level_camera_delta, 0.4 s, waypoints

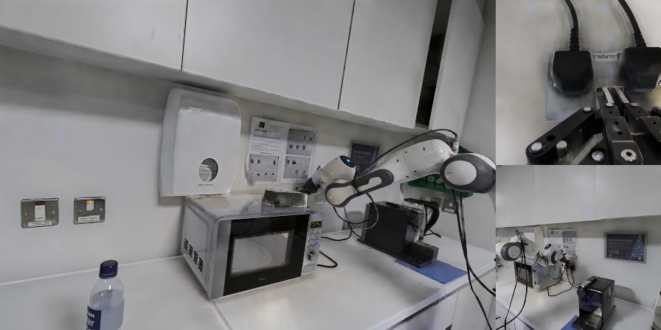R 273 252 1220, -41 64 65, -85 0 -53, 7. Camera 483, 1 10 100, 99 -12 0

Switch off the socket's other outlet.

R519487466500499500525
